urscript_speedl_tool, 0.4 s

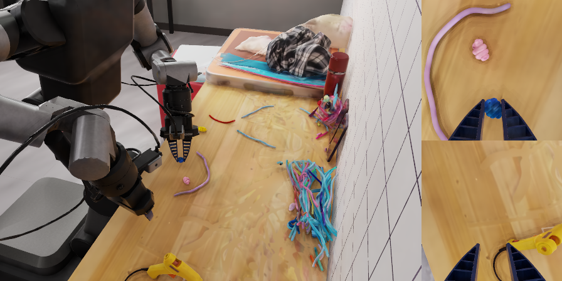R -162 669 592, 19 94 27, 81 0 -58, 29. L -103 783 938, 2 94 -34, -100 0 -8, 17. Camera 831, 0 61 80, 100 1 0

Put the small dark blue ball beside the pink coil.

speedl(in_tool([0.000, 0.000, 0.000, 0.00, 0.00, 0.00]), a=5) # right
rq_move(184) # right
speedl(in_tool([-0.001, 0.006, 0.065, 0.00, 0.01, 0.00]), a=5) # left
rq_move(229) # left
